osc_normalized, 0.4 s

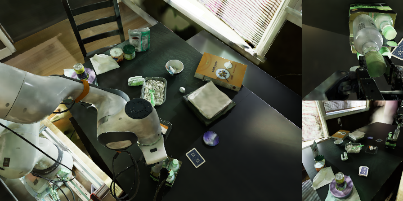R 282 -372 283, 5 -19 -98, 97 23 0, 26. Camera 82 -510 1086, 40 34 -85, 64 -76 0

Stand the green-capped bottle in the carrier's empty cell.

[0.001, 0.002, -0.080, 0.000, 0.000, 0.000, 0.80]
